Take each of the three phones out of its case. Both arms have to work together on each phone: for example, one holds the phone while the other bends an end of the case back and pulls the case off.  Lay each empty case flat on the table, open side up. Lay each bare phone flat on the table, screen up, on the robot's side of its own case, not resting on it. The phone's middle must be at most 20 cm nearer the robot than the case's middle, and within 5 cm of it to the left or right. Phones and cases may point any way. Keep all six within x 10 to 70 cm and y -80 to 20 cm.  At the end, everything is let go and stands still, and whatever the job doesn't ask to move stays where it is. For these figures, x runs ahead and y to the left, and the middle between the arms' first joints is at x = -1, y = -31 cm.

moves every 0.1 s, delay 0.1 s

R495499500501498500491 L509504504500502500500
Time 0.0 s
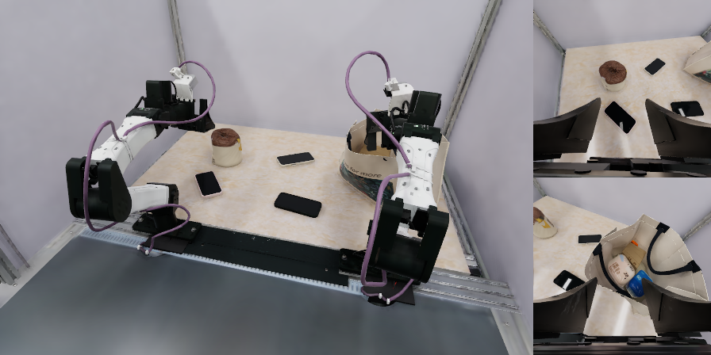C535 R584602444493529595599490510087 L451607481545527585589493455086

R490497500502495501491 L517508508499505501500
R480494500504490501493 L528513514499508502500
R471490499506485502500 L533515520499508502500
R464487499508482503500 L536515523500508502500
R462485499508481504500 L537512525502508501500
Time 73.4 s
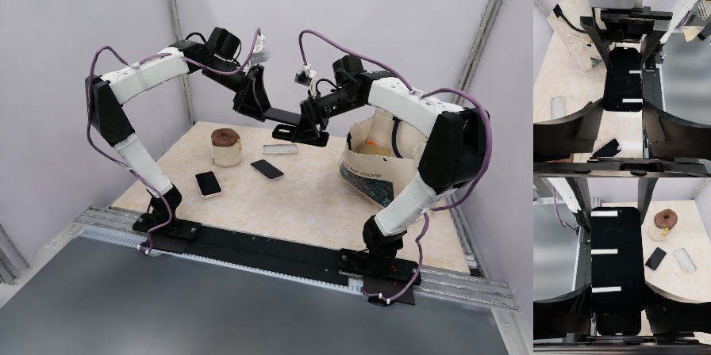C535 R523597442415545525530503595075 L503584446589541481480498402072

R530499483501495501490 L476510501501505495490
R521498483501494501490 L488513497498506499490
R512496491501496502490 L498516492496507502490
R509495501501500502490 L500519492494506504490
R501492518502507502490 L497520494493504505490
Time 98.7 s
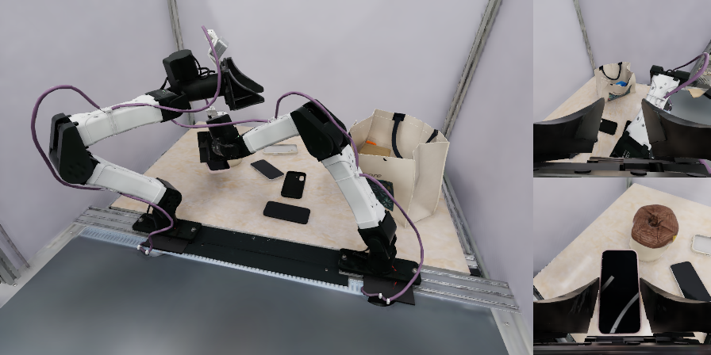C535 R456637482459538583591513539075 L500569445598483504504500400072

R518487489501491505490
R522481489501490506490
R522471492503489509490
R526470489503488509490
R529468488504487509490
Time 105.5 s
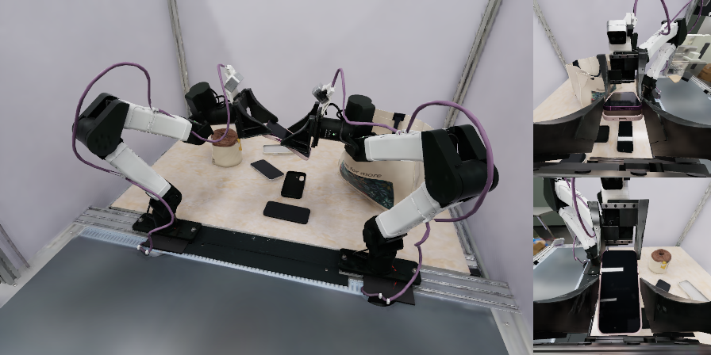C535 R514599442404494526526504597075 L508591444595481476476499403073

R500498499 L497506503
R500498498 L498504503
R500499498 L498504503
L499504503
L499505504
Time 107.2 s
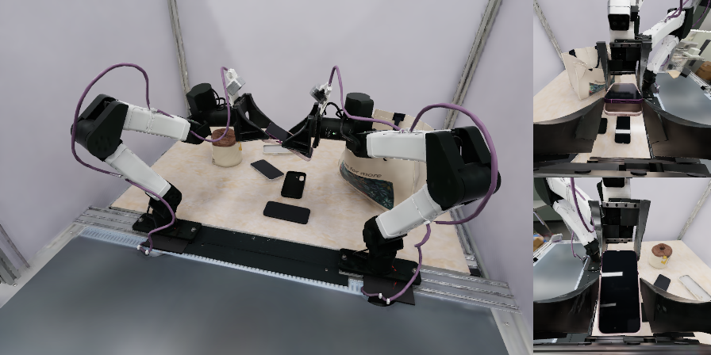C535 R515600442404502527527505596075 L506595445597489477476495403074

R500494499498499485490 L503505499507501513500
R500498498496499484490 L505509498506501515500
R500499497495499484490 L506509497506501515500
R500500498494498484490 L506509497506500515500
R499501499494498484490 L507510498506499515500
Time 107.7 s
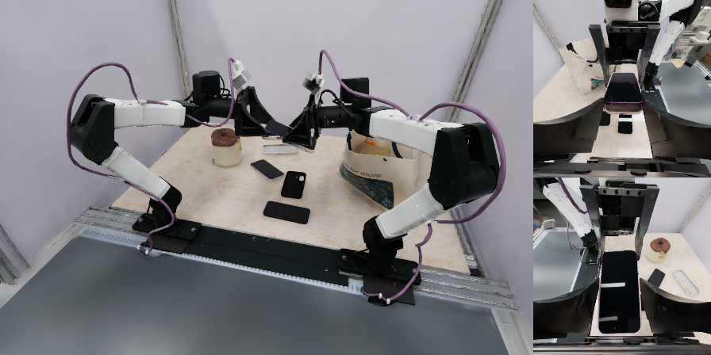C535 R515597442405518527527500596075 L507593445597503475475498403074

R499502499494498484490 L507511499506499516500
R499500498494498484490 L507509498506499516500
R499497498495498485490 L507508498506499515500
R498496498496498487490 L506506498506499513500
R498496499497498489490 L506505499506499512500
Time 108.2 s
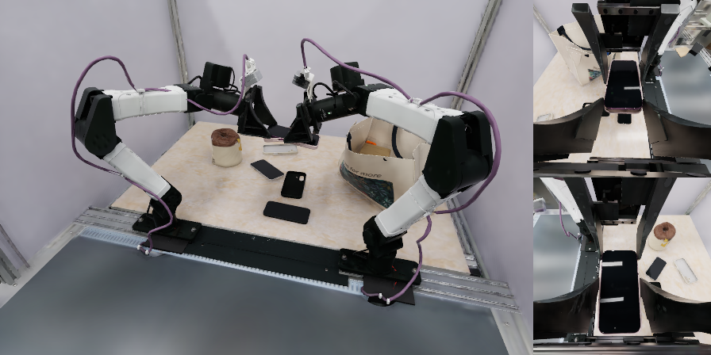C535 R516598442411537525527502596075 L508596444595520476476497403074

R497496499498498493490 L505503499506499508500
R497494500499497496490 L504501500506499505500
R496493500500497499490 L502499500505499502500
R496491500500497500490 L502498501505499501500
R496490500501497501490 L503497501504499501500
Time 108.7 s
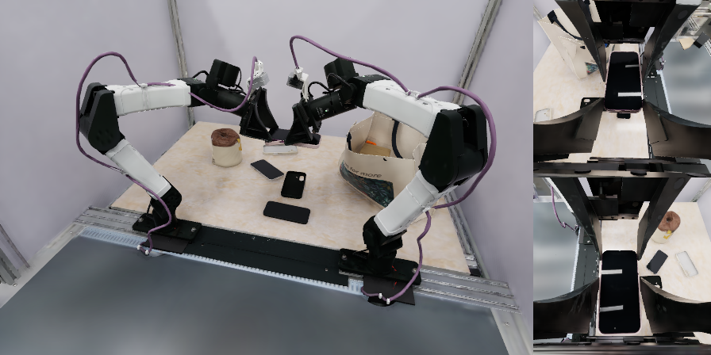C535 R516599442414546524528502596075 L509598444593528476476496403074

R495489499500497501490 L503497501504499501500
R495490499500497502490 L502497501503500500500
R495493499500498502490 L501498500
R495495499500498503490
R496496498500498502490 L502498500
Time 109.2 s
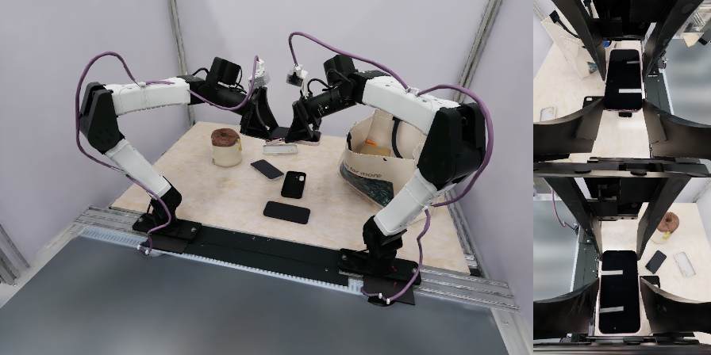C535 R516598442415547524527501596075 L509597444593530478478498403073

R496497498500498502490 L502498500
R496497498 L502498500
R496498498 L501497499
R496498498 L501497499
R497498498 L501497499
R497498498 L502498500
R497498498 L502498500
R497498498 L501498500
R497498498 L501497500
R497498499 L501497500
R497498499 L501498501
R497498499 L501498501
R497498499 L501498501
R497498499 L501498501
R498498499 L501498501
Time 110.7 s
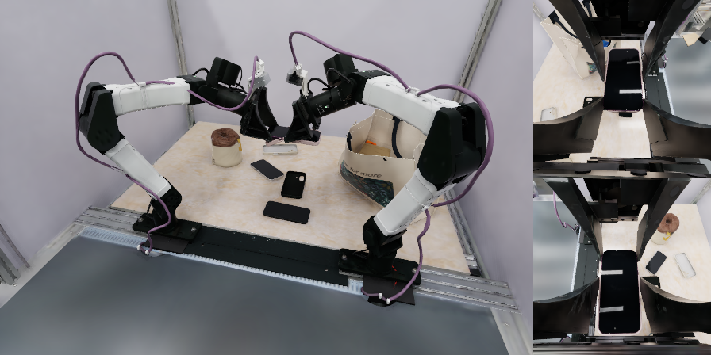C535 R516597442414546523526501596075 L509598444593530477477499403073

R498498500 L502498501
R499498500 L502499502
L502499502
L501498502
L501498502
L501498502
L502498502
L502498502
L501498502
L501498502
L501498502501499499484
L502498502501499499484
L502499503501498499486
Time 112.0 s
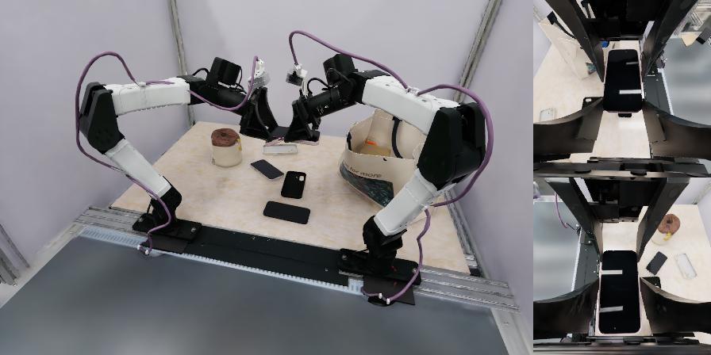C535 R516597442414546523526501597075 L509597443592530476476499403071

L502499503501498499486
L502499503501498499486
L502499503
L502500503
L502499503
L502500503
L502500503
L502500503
L502500503
L502500503
L502500503
L502500503
L502500503
L502500503
L502500503
L502496502497498504490
L502492502494498507490
L502488501490498512490
L502485500487498514490
R501503502 L503488500485497515490
R501504502 L502491499484497514490
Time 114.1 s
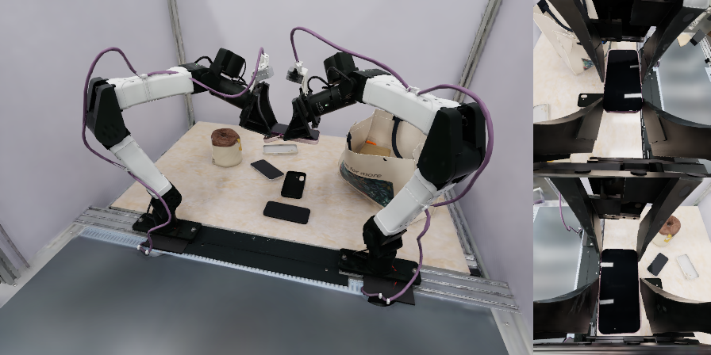C535 R515596441413544522526503596075 L509594443589537474476489403071

R502504501 L501493499485497512490
R502504501 L500495498486497510490
R503504501 L500495498490498507490
R503504501 L499496499494498505490
R504504501 L498495499500499502490
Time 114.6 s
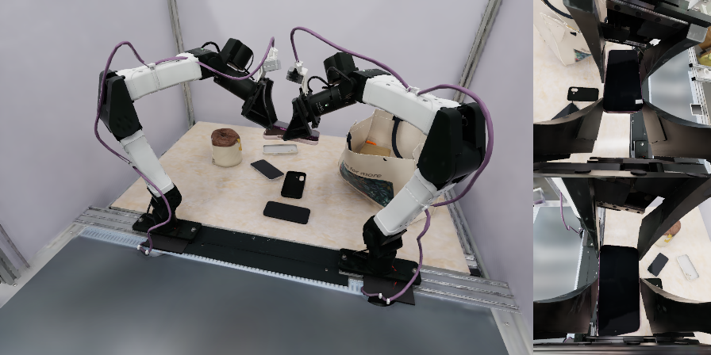C535 R515596441413544522526504597075 L509591443585544471480475405071

R504505501 L498494500505499500490
R505505502 L499494500508500499490
R505505502 L499493500512501498490
R505505502 L499493500510500498490
R505505502502500498490 L500494502507500499490
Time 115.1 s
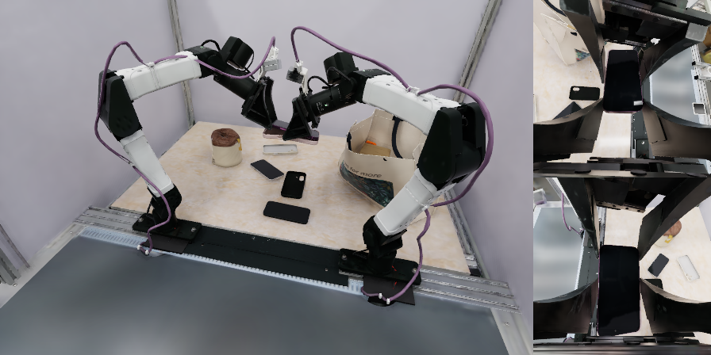C535 R515595441413544521525504597075 L509591443585545472480479404071

R506506502502501497490 L500494502504500499490
R506507502502501497490 L501495502503500499490
R506507501501501497490 L501495502
R506507501501501497490 L501495501
R506507501500502497490 L501495501
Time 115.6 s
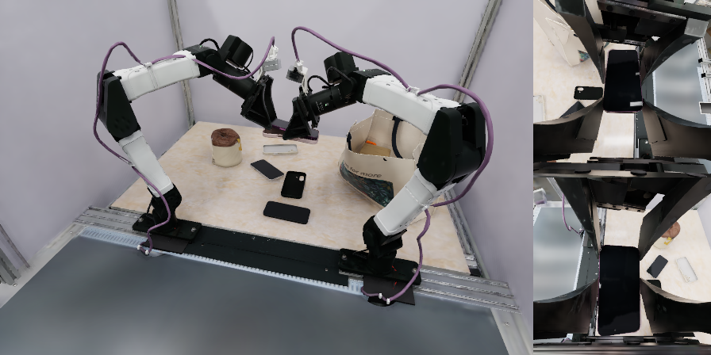C535 R515595442412543521524502597075 L509590443585546474480483403071

R505507500499502497490 L500496500
R504507499498502498490 L500496499
R504507499498502498490 L499496499
R504507499498502498490 L499496499
R504507499497502498490 L499497499
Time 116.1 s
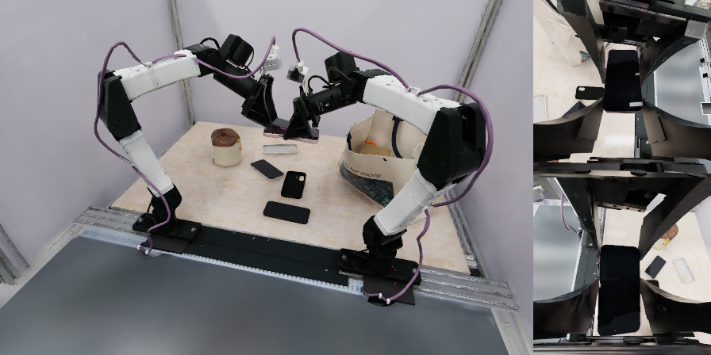C535 R515595442412543522524500597075 L509590443585547475480484403071

R503507499497502498490 L499498499
R503507499497502498490 L499499499
R503507499497502498490 L499499499
R502506499497502498490 L499499499
R502506499497502498490 L499499498
R502506499497501498490 L499499498
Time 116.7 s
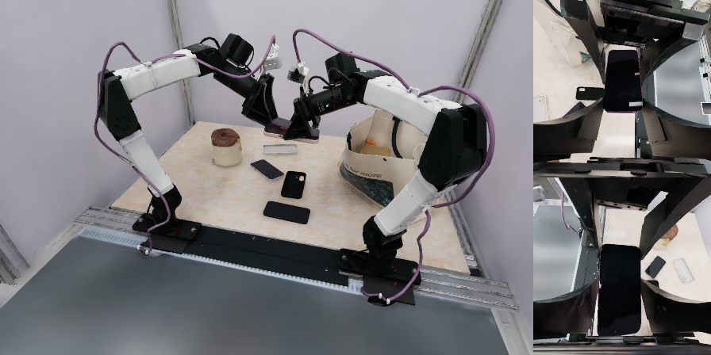C535 R515595441412542522524500597075 L509590443585547475480484403071

R503506500497502498490
R503506500497502498490
R502505499498501498490
R502505500498501498490
R501504500
R501502501
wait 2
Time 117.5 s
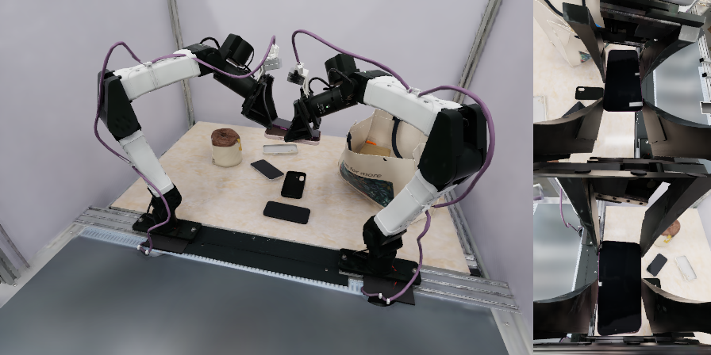C535 R516596441413544522525501597075 L509590443585547474480484403071

hold
hold
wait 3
R499499501
R499499502
R499499502
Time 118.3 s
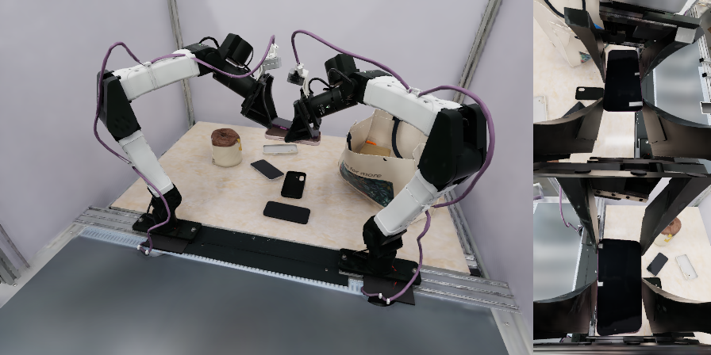C535 R516597441413545521525502597075 L509589443585546475480484403071

R499499502
R499498501
R499498501
R499497501
R505498500 L494501502503500498490
R512498498 L488501503506501496490
R521498495 L478498505508501492490
R530499491 L471493508510501489490
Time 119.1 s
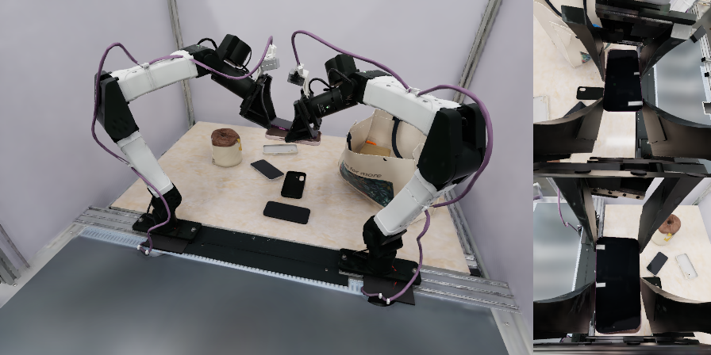C535 R517597442414545522526502597075 L507590444586546476480487403071

R536499486 L466492507508503488490
R538501481501497501490 L464491505507505487490
R530503483499495500490 L472495501503506491490
R520505484498494500490 L478500497500507496490
R507506497498492500490 L478503495497507499490
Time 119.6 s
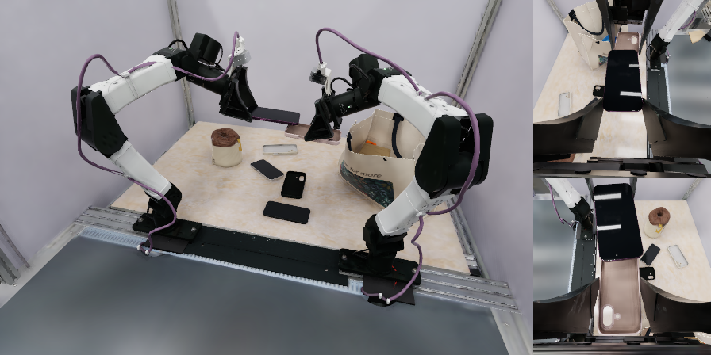C535 R531596441415545527530500595075 L495585449592535485483502401071

R500505511499491501490 L473504496496505500490
R492505526499491501490 L473501498496503500490
R486506534500492501490 L477498495497503500490
R482505535501492501490 L483496492496504499490
R477505534503492502490 L483504492496503499490
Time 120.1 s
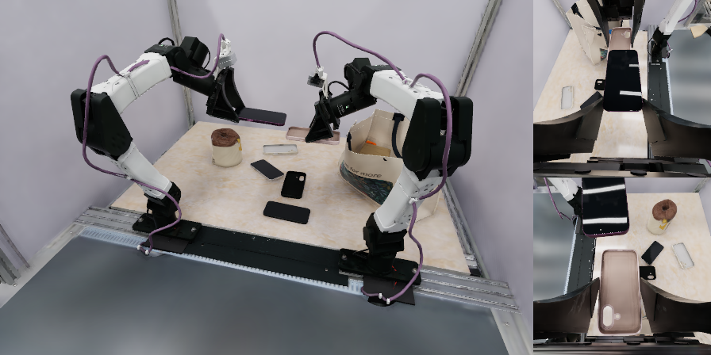C535 R531602449415548519525505597075 L486587452592536486484503401071

R473504534504492502490 L482511494495501499490
R471506534505492502490 L481517494495500499490
R478502525505494502490 L487515491494501499490
R477504524504495502490 L486524489493501498490
R475506524504496502490 L485530490493501498490
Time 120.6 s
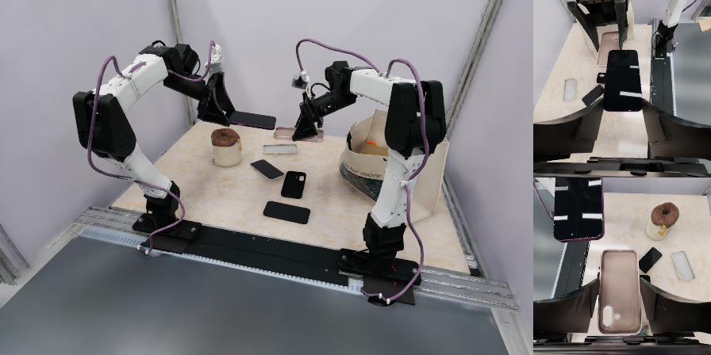C535 R522608462414549513518505598075 L479591453592538491488505401071

R470509529504495502490 L481539492492499498490
R476508523503497501490 L486529492493500498490
R476511522502498501490 L489529491494500496490
R474510521502498501490 L489529490495501495490
R468512525503497501490 L486537491494499495490
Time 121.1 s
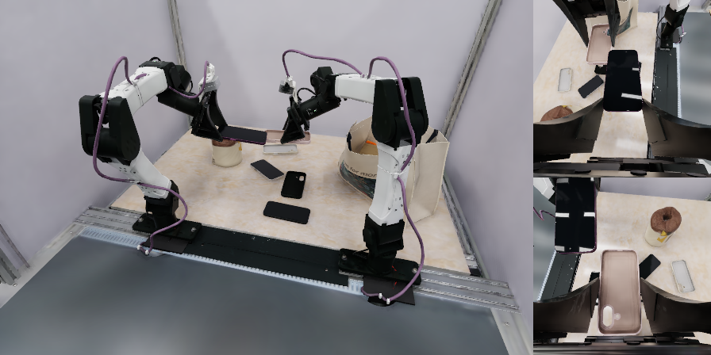C535 R513614470413548509512504599075 L472604454591540495492504400071

R474510520 L490527492493500495490
R475514518 L493527491493500495490
R474514517501499501490 L494528491494500494490
R468516521502498501490 L491537492492499494490
R473513517 L494527493493499494490
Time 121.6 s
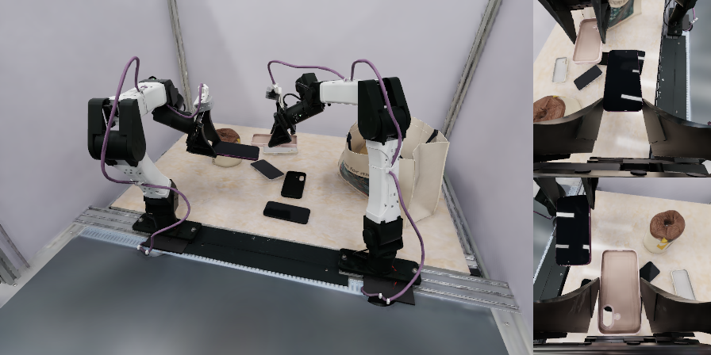C535 R503621477413548506509503600075 L466618454591542498496505400071

R473517515 L495527495494499494490
R474517513501499501490 L496529494495499494490
R468518516503498501490 L494537494494498494490
R473514513502498501490 L496527494494498494490
R473518511 L497528495494499494490
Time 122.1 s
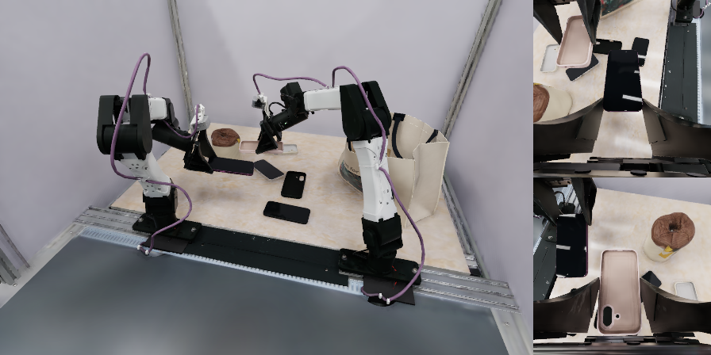C535 R492631481413549503505503600075 L462633455591541500498504400071

R473519510502499501490 L497530495495498494490
R468521512503499502490 L496537493495498495490
R473517509 L498528493495498495490
R474521507501499501490 L499526494496499495490
R474520507 L499526494496499496490
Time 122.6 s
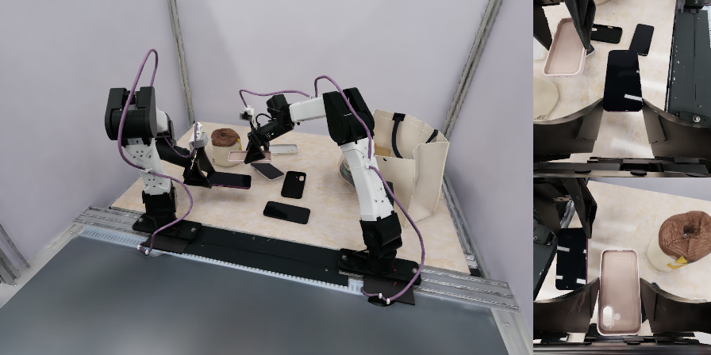C535 R482642483413549500502504600075 L460646455592540501500503400071

R470523509502499502490 L499532492494498496490
R477518507 L501523491493498496490
R478522504 L502520492494499496490
R481520504502499502490 L502516493495499496490
R481516505503500502490 L503515490493499496490
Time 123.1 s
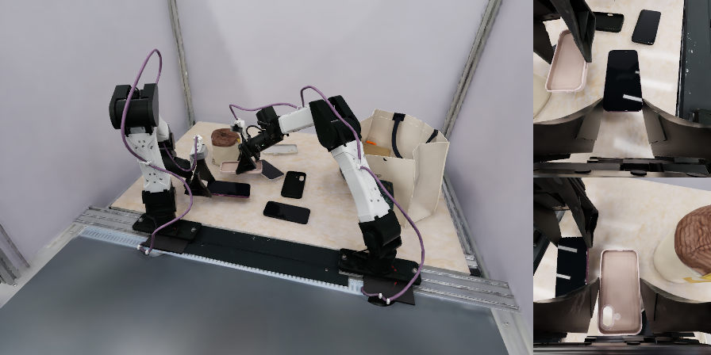C535 R475652483413550498500505600075 L459656456592540502500505400071

R485519504 L503512487492499496490
R489517503 L503507488492499496490
R493513504 L503504488491499496490
R496509504 L503502486490499496490
R498510502 L504500485490499496490
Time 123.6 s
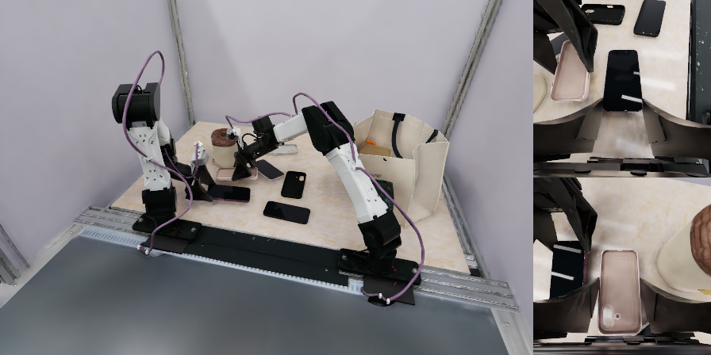C535 R470660485413548499500502600075 L459661458592540503500507400071

R499512500 L504499484490499496490
R500511499 L504498483489499496490
R501513497 L504500482488499495490
R501515496 L504503482488499495490
R502516496498500499504 L504504483489499496504
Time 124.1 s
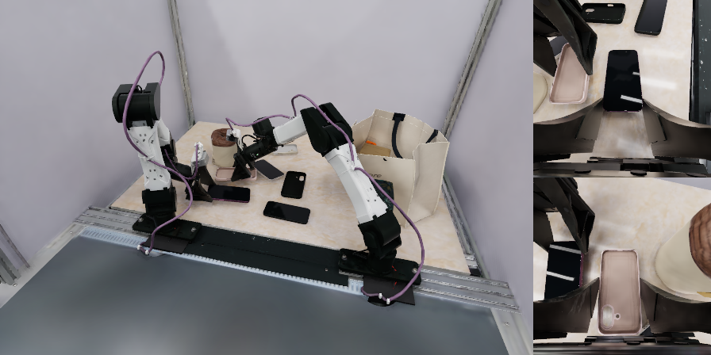C535 R470661486412547500500500600075 L459662458592540503500508400071

R502517496 L504503485490499496500
R502516496 L503503487492499497500
R502513496 L503503488492499497500
R502511496 L502503488492499498500
R502509496 L502503489493499499500
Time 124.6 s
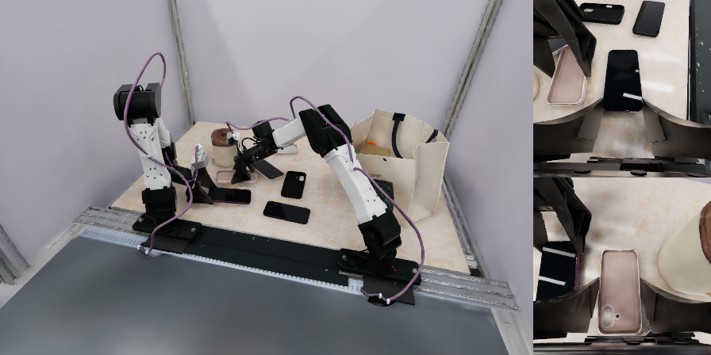C535 R469664486412547500500501600075 L459663456593537503501505400072

R502509496498500499514 L501502489493500499515
R502509495498500499512 L501502489492500499515
R502509495498500499511 L501501488492500499513
R502509495 L501501488492500499500
R502506497 L501500489493500499500
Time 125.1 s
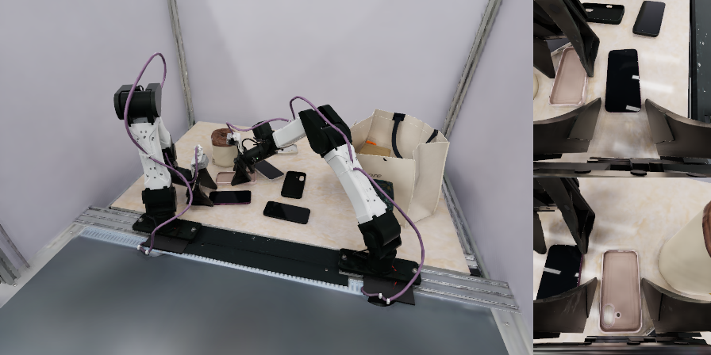C535 R470665486412547500500500600086 L459664456593537503501505400085

R500503498 L500500490493500500500
R500502499 L500500492495500500500
R500502499 L500500495497500500500
R500502499 L500501496
R501502499 L500501497
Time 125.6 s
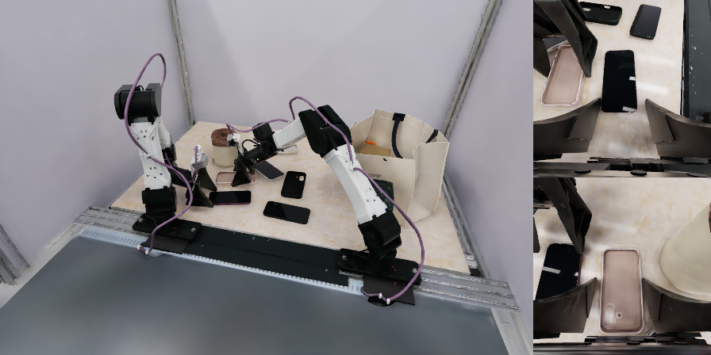C535 R470666485412548500500501600086 L460664454593536501501500400085

R501502499 L500501498
R501502499
R500502499
R501502499
R501502499
R500502499
R500502499
R500501499
R501502499
R501502499
R500499499 L500499500
R500496499 L500498500
R500487499 L500495501
R501479499 L500491502
R501464498 L499485503
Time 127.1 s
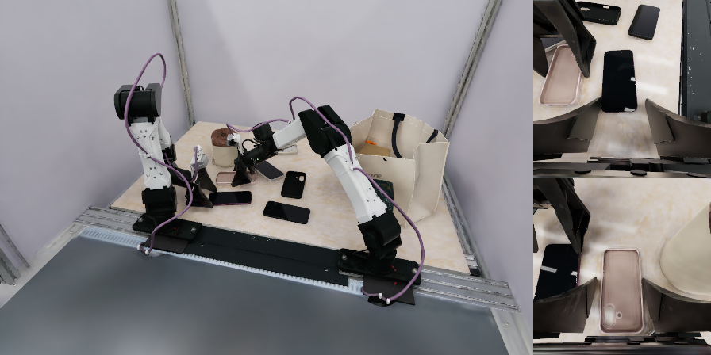C535 R470666485412548500500501600086 L460664453593536501501499400085

R501450498 L500480504
R503436496 L500475507
R504423496 L500473510
R501426500505500503500 L500478510
R500423504508500505500 L500481508
